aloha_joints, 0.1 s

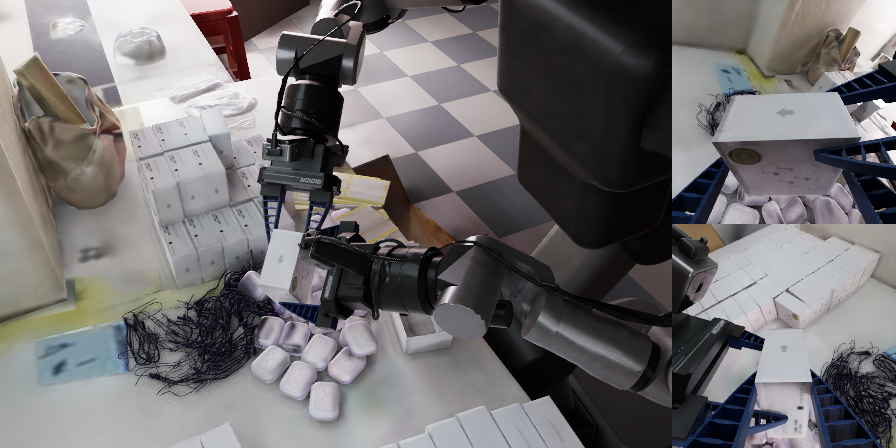R joints -59 -61 54 -112 110 -42 101, 445 -11 256, 38 65 -65, 82 -57 -9, 45. L joints -15 32 -27 -117 -142 -36 -113, 442 8 212, 67 -65 -36, -48 -75 46, 95. Camera 583 626 871, -23 -71 -67, -95 31 0
[-0.263, 0.555, -0.465, -2.042, -2.480, -0.625, -1.978, 0.94, -1.032, -1.067, 0.937, -1.955, 1.917, -0.726, 1.767, 0.45]

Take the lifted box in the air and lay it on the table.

[-0.263, 0.551, -0.464, -2.045, -2.481, -0.637, -1.982, 0.86, -1.032, -1.067, 0.937, -1.955, 1.917, -0.725, 1.767, 0.40]
